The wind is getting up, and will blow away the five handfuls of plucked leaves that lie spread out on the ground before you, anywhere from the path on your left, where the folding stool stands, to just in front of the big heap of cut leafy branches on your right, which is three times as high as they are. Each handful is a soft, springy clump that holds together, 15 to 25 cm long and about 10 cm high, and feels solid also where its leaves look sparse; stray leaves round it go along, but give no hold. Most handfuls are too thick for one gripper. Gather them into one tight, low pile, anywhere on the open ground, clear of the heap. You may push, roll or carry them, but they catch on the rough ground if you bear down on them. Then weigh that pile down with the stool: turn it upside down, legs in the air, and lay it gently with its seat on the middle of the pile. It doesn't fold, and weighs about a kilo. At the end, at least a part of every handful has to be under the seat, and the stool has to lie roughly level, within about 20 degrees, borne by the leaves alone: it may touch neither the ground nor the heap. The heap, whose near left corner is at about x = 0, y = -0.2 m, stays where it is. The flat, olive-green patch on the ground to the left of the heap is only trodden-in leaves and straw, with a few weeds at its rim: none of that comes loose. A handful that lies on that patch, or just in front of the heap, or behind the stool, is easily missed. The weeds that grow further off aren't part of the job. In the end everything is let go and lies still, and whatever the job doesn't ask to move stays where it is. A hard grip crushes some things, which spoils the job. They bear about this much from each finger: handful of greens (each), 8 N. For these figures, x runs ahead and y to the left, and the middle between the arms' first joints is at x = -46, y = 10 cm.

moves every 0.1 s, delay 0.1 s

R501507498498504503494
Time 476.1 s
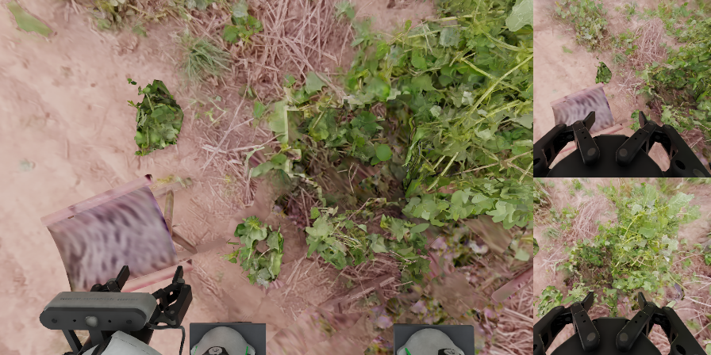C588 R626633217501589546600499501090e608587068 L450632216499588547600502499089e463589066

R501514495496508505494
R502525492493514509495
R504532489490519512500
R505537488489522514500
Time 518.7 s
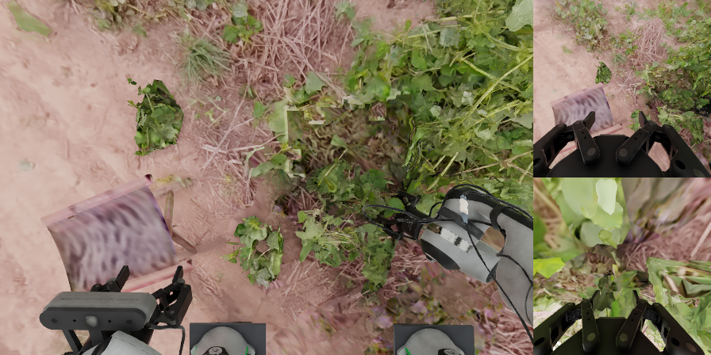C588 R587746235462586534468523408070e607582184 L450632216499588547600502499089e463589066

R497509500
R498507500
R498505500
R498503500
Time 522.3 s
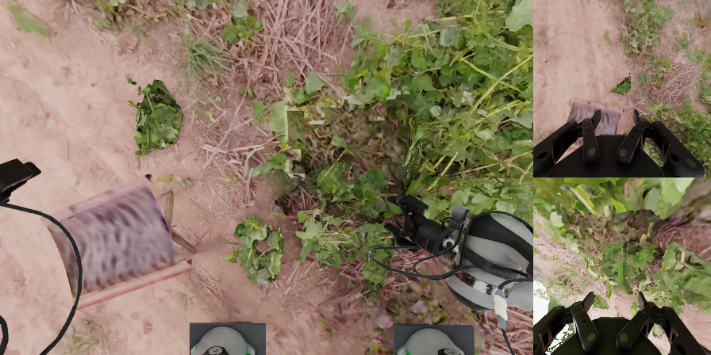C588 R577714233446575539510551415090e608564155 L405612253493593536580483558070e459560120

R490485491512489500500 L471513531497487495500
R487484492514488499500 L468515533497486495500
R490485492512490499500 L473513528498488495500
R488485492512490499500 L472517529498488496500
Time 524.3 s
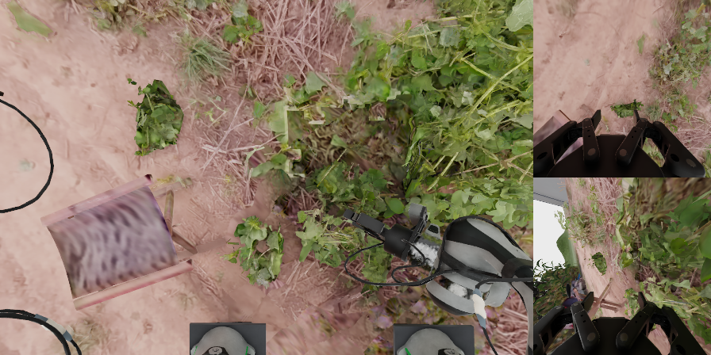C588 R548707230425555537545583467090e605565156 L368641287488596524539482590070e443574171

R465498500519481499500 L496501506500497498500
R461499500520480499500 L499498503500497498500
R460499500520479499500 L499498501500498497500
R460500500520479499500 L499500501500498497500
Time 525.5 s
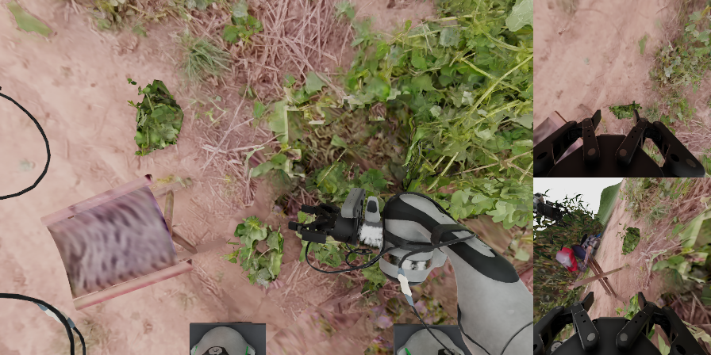C588 R510705230409538517541580543090e596574172 L366643290489597523536482592070e441578175

R456504501523481506500
R455504501523481507500
R454504501523481507500
R454504502523481507500
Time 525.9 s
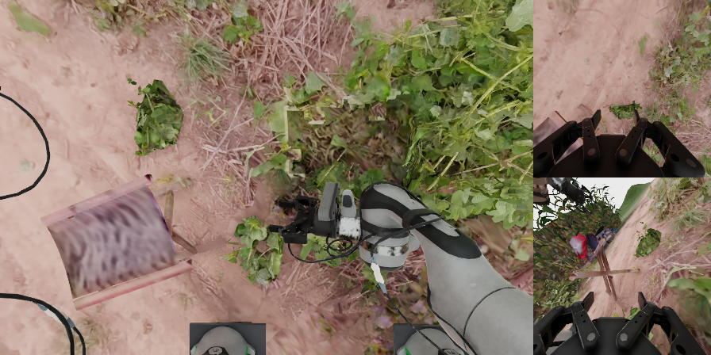C588 R496706230405529509527570566090e591581180 L366642290489597523536482592070e441578175

R454504502523481507500
R454504503523481507500
R454504503523481507500
R454505504524481507500
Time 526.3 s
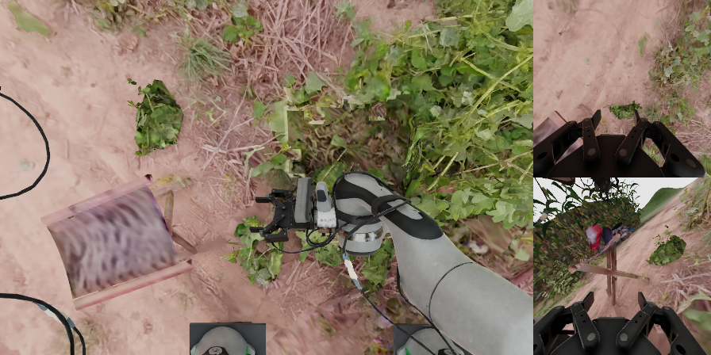C588 R481708230402522498511555583090e585590186 L366642290489597523536482592070e441578175

R454505504524481507500
R454505505524481507500
R455505505524481507500
R457505506523482507500
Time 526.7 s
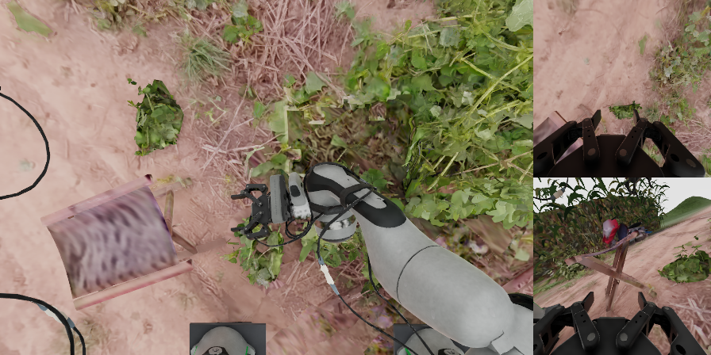C588 R466709230402517486493535593090e579600190 L366642290489597523536482592070e441578175

R470504506517486506500
R475503507515488505500
R481503507514489504500
R483501507514489504500
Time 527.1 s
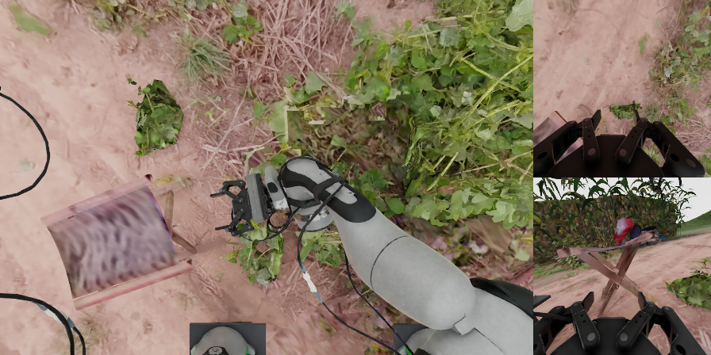C588 R454711230404515477480519596090e573609192 L366642290489597523536482592070e441578175

R485500506512490504500
R491499505509492503500
R494499505508493502500
R496499504508493502500
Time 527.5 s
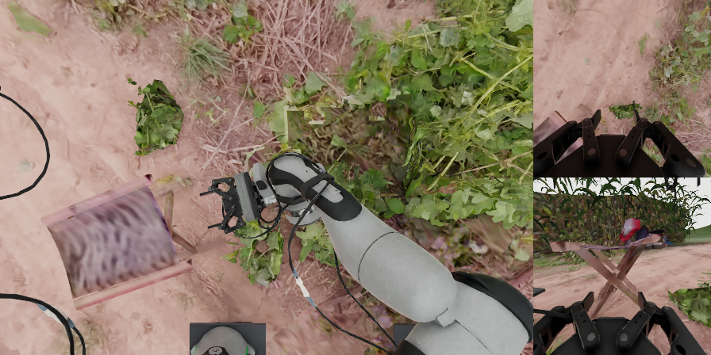C588 R448712231405514472473509596090e570614192 L366642289489597523536482592070e441578175

R497498504508493502500
R496498504507493502500
R496499504507493501500
R496499504507493501500
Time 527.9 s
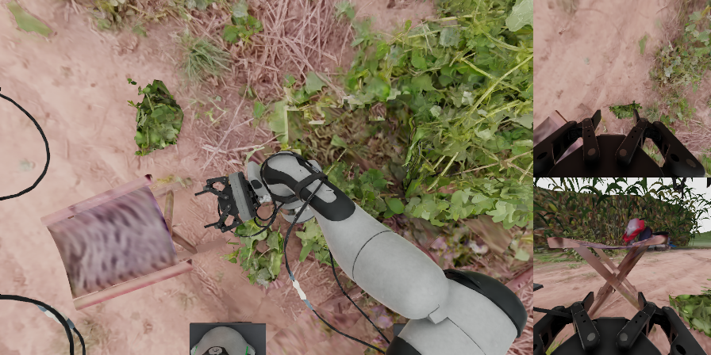C588 R445712231406514469470504595090e568617192 L366642289490597523536482592070e441577174

R499499504506494501500
R502498504505495501500
R505498504504496501500
R507497504503497500500
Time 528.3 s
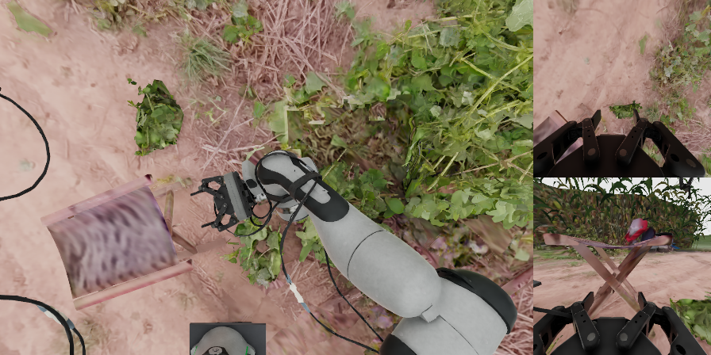C588 R443712231407515468467501594090e567619192 L366642289490597523536482592070e441577174

R508497504503497500500
R508496504503497500500
R507496504502497500500
R505496503
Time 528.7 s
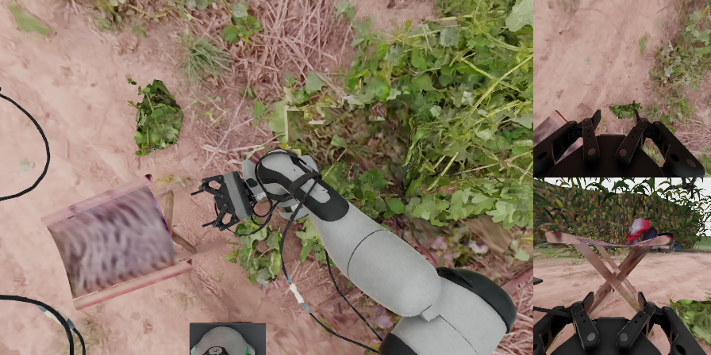C588 R444713231407515466466499594090e567619193 L366642289490597523536482592070e441577174

R503496502
R502497501
R501498499
hold
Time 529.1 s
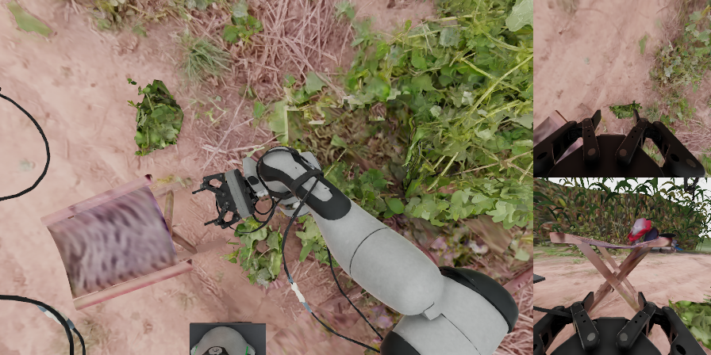C588 R445712232408516465464497593090e567619193 L366642289490597523536482592070e441577174

R500499498
hold
hold
hold
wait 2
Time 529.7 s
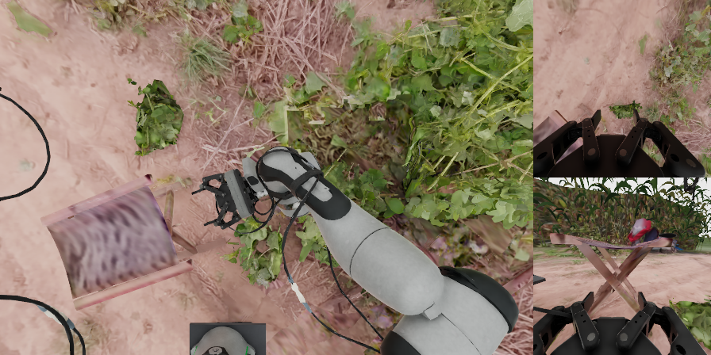C588 R444712232408515465464498593090e567619193 L366642289490597523536482592070e441577174

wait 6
R489505495
R478510490
R467517485501501499500
R459524482
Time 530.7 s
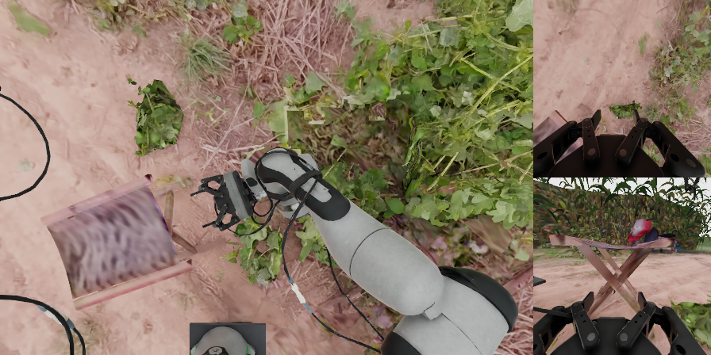C588 R443712230408515464464499593090e567620193 L366642289490597523536482592070e441577174

R453527483
R451527486501502499500
R454524492
R459520497500503500500
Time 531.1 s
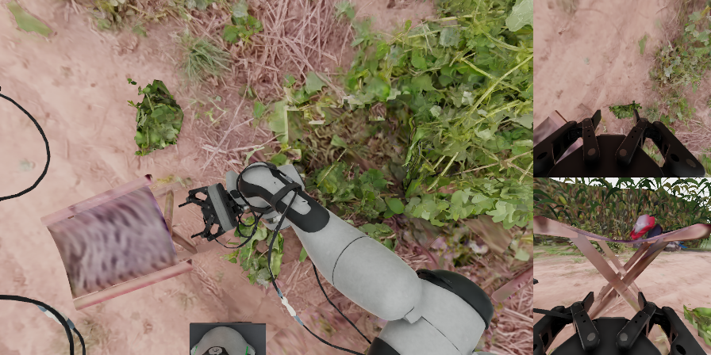C588 R433717222409518463462499593090e562624190 L366642289490597523536482592070e441577174

R463516500500503501500
R465514502500503501500
R473511504500503502500
R474511502500503501500
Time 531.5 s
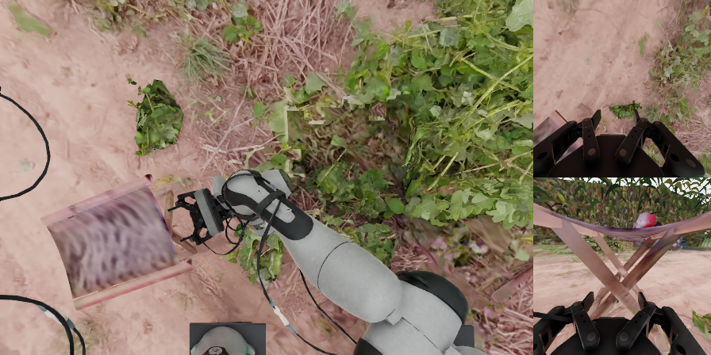C588 R425719220409518463462499593090e558630188 L366642289490597523536482592070e441577174

R475511501500503501500
R476510501500503501500
R479510501500503501500
R480510501
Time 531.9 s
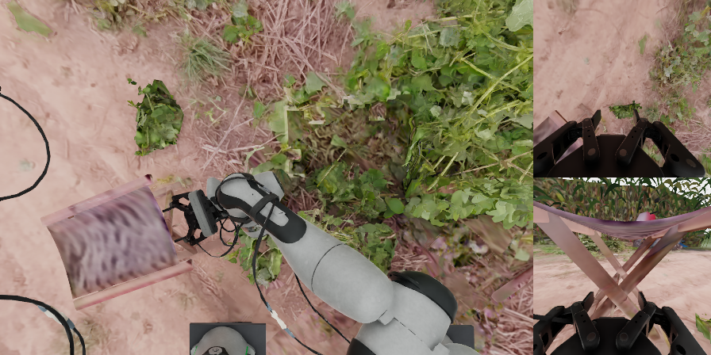C588 R421720219409518464463499593090e556634187 L366642289490597523536482592070e441577174

R481510501
R481509501
R481509500
R480509500
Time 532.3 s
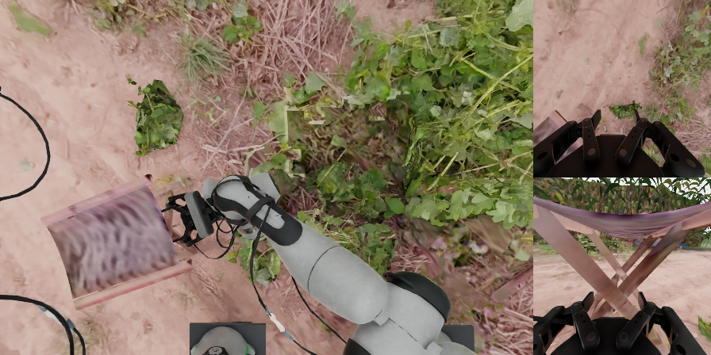C588 R418721218408518464463499593090e554636185 L366642289490597523536482592070e441577174

R482509500
R485509501
R488509501
R490508502
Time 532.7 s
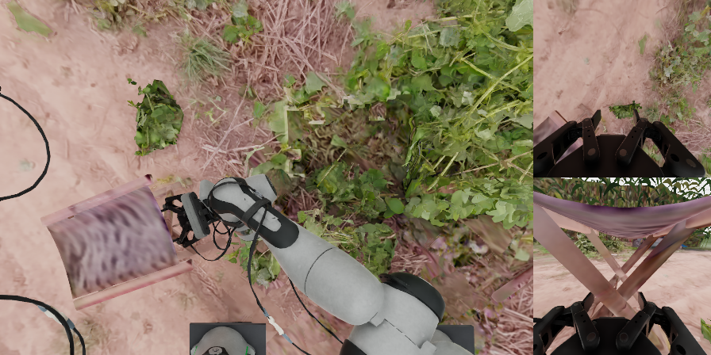C588 R416721218408518464463499593090e553638185 L366642289490597523536482592070e441577174

R491508502
R491506502
R492502503
R494499504
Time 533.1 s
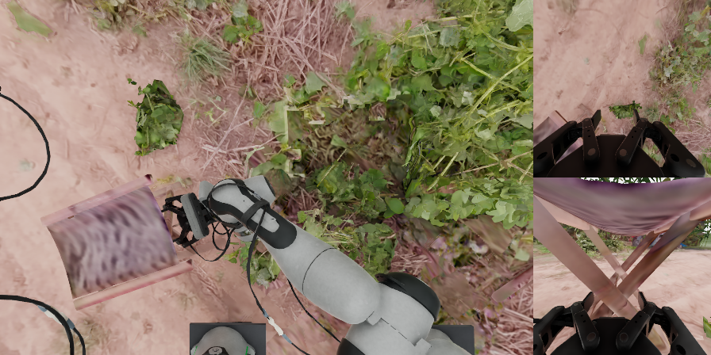C588 R414724217408518465464499593090e552640184 L366642289490597523536482592070e441577174

R497497504
R500496503
R501498502
R502499500
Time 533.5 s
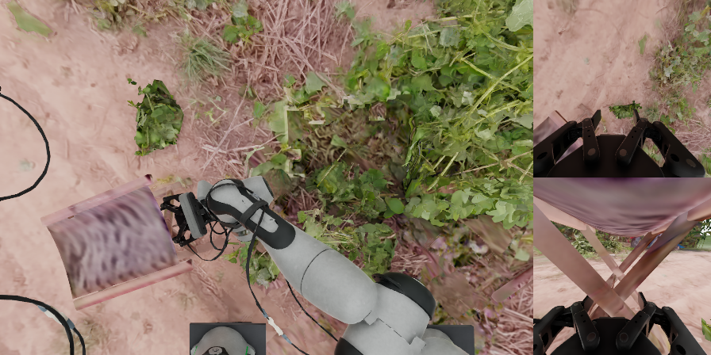C588 R413723218407517466465498594090e552643183 L366642289490597523536482592070e441577174

R502500499
R502499498
R501499497
R501499498
R501499498
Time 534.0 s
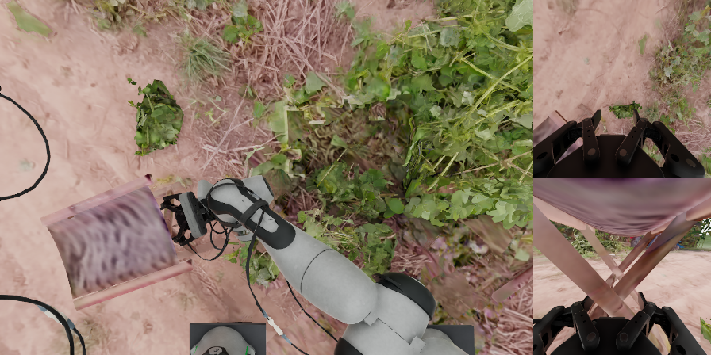C588 R413723219407517466465498594090e552642183 L366642289490597523536482592070e441577174

R502499499
R502498499
R502498499
R502498499499499500460
R502499498499499500460
R502500498500499500460
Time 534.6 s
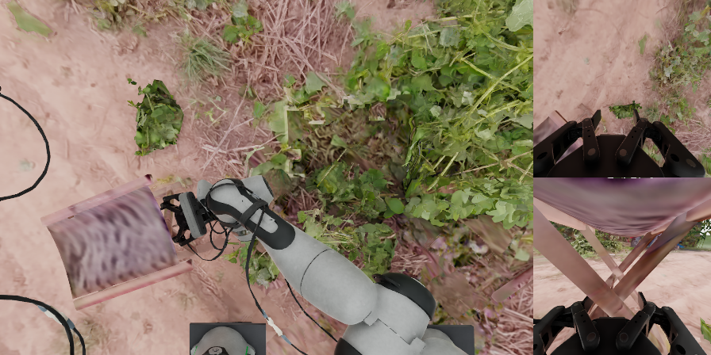C588 R413723219408517466465498594081e552642183 L366642289490597523536482592070e441577174

R502500498500499500460
R502499499500500500460
R502499498500500500460
R502499498500500500460
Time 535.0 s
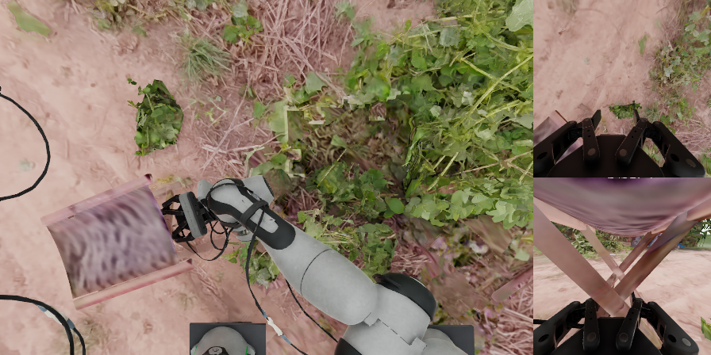C588 R413723218408518466465499594058e552642183 L366642289490597523536482592070e441577174

R502499499
R502499499
R502499499
R502499498
R502499499
R502499499
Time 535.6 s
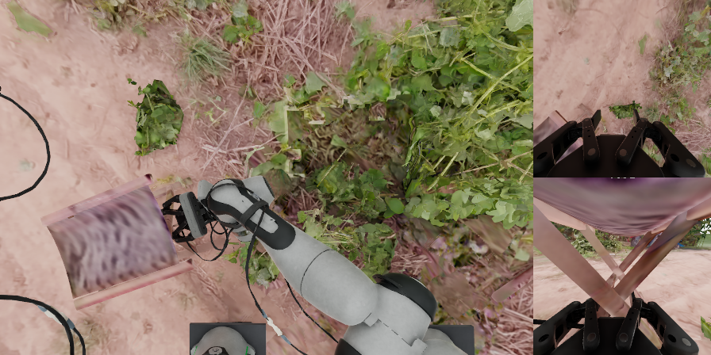C588 R413723218408518466466499594058e552641183 L366642289490597523536482592070e441577174

R501499499
R501498499
hold
hold
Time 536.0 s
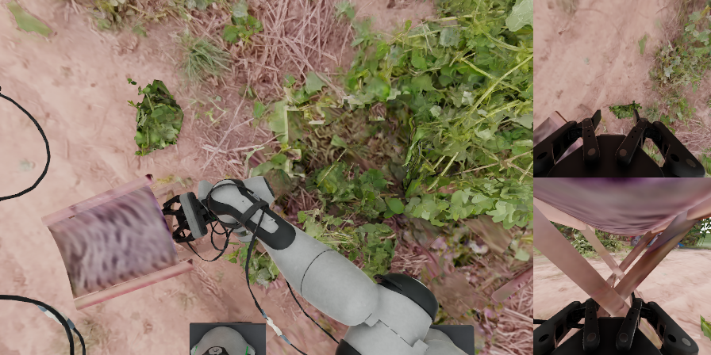C588 R414723218408518466466499594058e552641183 L366642289490597523536482592070e441577174

hold
hold
hold
hold
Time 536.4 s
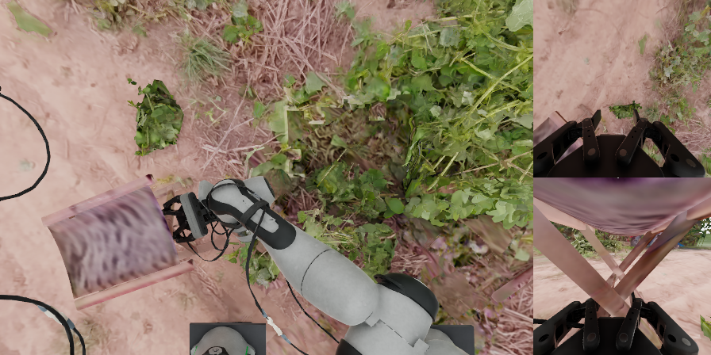C588 R414723218408518467466499594058e552640183 L366642289490597523536482592070e441577174

R499488499
R499478499
R499466500
R498455500
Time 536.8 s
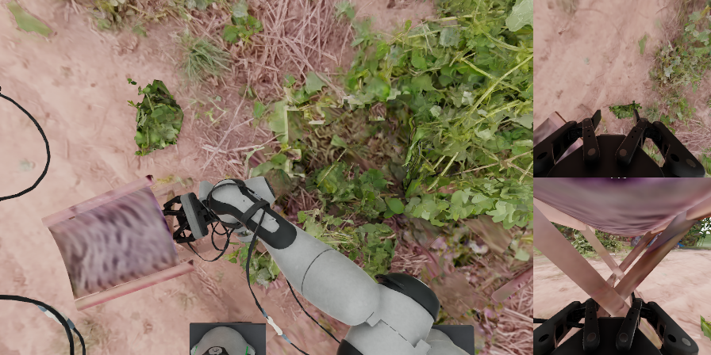C588 R414723218408518466466499594058e552639184 L366642289490597523536482592070e441577174

R497444501
R498437503
R498439505
R503439508
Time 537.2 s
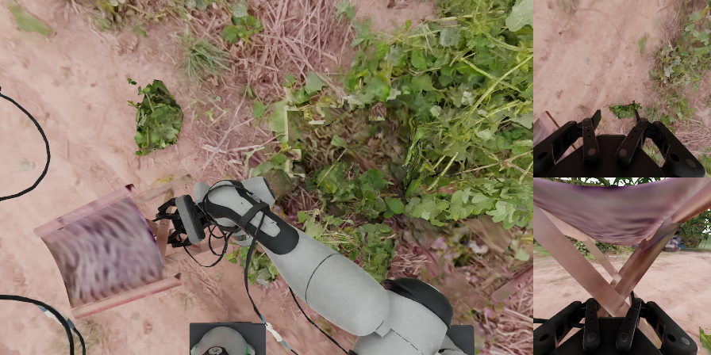C588 R415712216408518465464498593056e554630184 L366642289490597523536482592070e441577174

R505437509497502500490
R506441509496502500490
R507445510489506499490
R508449511482509498490
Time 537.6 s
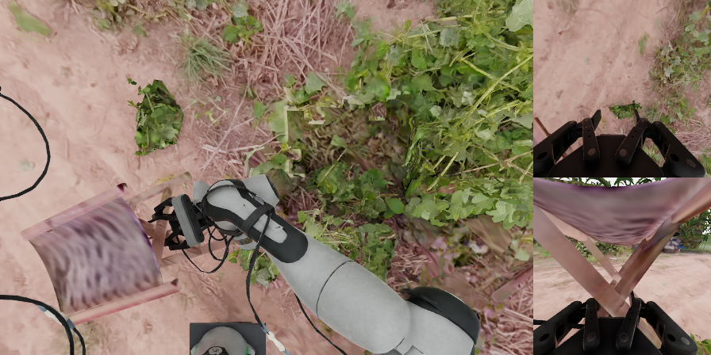C588 R417699217408519465464498593056e557618184 L366642289490597523536482592070e441577174

R509451512477512497490
R510450515474514497490
R512448517473516498490
R513446519472516498490
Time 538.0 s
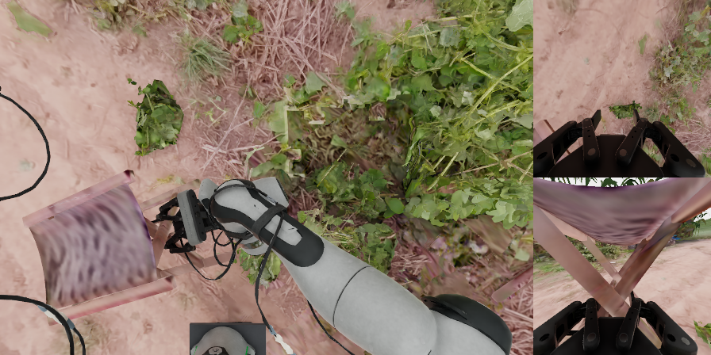C588 R422691218407517469472518594056e562609184 L366642289490597523536482592070e441577174

R516445520472516498490
R517445520473516497490
R518445521473516497490
R519445521474516498490
